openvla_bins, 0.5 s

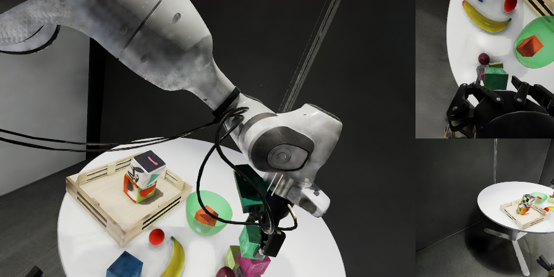R 110 251 504, -29 87 39, -2 -42 91, 88. Camera 526, 27 -88 -40

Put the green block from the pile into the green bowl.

128 128 128 129 128 128 76
